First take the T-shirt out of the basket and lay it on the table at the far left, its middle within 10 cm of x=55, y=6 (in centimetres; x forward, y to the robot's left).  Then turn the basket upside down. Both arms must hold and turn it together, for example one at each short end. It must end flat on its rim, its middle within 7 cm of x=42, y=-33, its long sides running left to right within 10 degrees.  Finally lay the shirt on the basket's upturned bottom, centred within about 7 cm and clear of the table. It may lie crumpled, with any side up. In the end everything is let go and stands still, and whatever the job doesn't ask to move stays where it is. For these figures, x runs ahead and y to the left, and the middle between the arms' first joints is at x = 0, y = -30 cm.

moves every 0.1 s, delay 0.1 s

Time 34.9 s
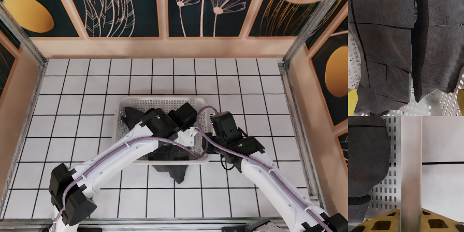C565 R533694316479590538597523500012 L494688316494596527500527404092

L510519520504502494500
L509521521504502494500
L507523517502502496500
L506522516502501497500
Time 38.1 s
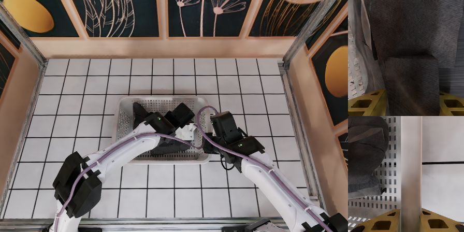C565 R533694316479590538597523500012 L496703328501593536502536407036

L499508486494502502465
L499508486494502502490
L499508486494502502490
L499508486494502502490
L499508486494502502490
L499507486494502502490
L499507486494502502490
L499507486494502502490
L499508486494502502490
L499507486494502502490
L499508486494502502490
L499507486494502502490
L499508486494502502490
L499508486494502502490
L499507486494502502490
L499507486494502502490
L499507486494502502490
L499508486494502502490
L499507486494502502490
L499508486494502502490
L499507486494502502490
L499508486494502502490
L499507486494502502490
L499507486494502502490
L499507486494502502490
L499507486494502503490
L499507486494502502490
L499507486494502502490
L499507486494502503490
L499507486494502503490
L499507486494502503490
L499507486494502503490
L499507486494502502490
L499507486494502502490
L499507486494502503490
L499507486494502503490
L499507486494502502490
L499507487494502502490
L499507486494502503490
L499507486494502502490
L499507486494502502490
L499507486494502503490
L499507486494503503490
L499507487494503502490
L499507486494503502490
L499507486494503502490
L499507486494503502490
L499507486494503502490
L499507487494502502490
L499507486494502503490
L499507487494503503490
L499502487494503503490
L499498488494503502490
L499483489495503502490
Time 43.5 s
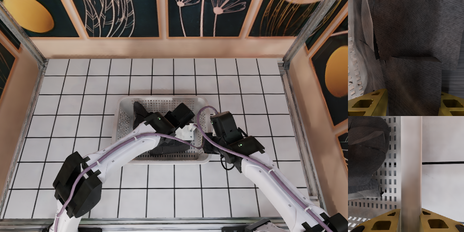C565 R533694316479590538597523500012 L496703328501593536502536407035

L498468490496503501490
L497448491498502499490
L497429495503502497490
L497411499508501494490
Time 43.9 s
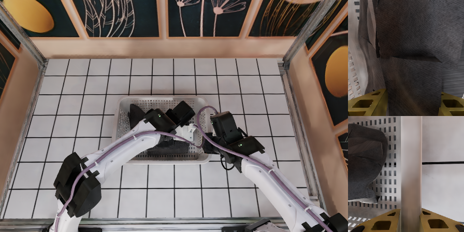C565 R533694316479590538597523500012 L495699325500596529500529404035

L498422503510500494490
L496413502512500492490
L495426501512500493490
L494412502514499491490
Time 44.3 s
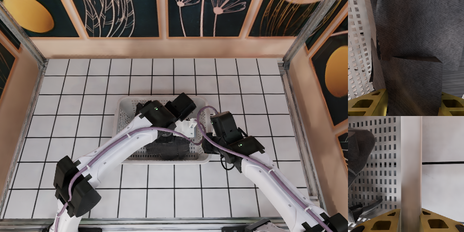C565 R533694316479590538597523500012 L495688325501596529499529404034

L495423502513499491490
L495410502515499490490
L494424501514499491490
L494427500513499492490
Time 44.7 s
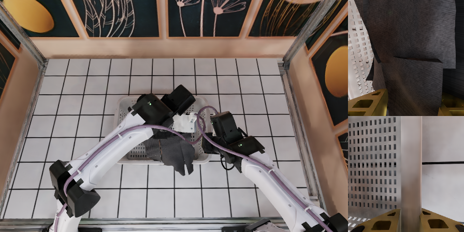C565 R533694316479590538597523500012 L495678325503595531500531405034

L493437499512499493490
L493443500511499494490
L495455502510499494490
L496465502509499496490
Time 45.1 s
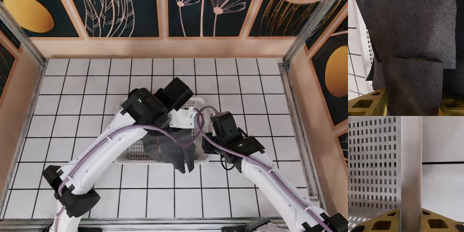C565 R533694316479590538597523500012 L495666324507593535501535406034

L497469502509499496490
L498469503509500495490
L500468504510500495490
L500469504510500495490
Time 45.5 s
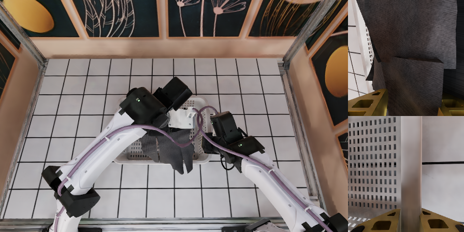C565 R533694316479590538597523500012 L494666324506594534501534406034

L499471504509499495490
L498476502508499496490
L499480502506499497490
L501487503505500498490
